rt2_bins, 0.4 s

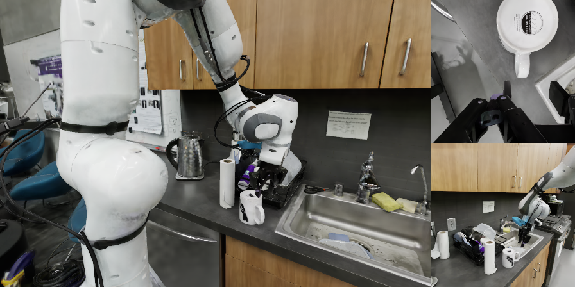R 497 18 156, 8 23 -97, 94 -33 0, 49. Camera -100 -397 516, 65 72 -25, 74 -67 -1

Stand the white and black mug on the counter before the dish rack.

1 128 128 128 128 128 128 115
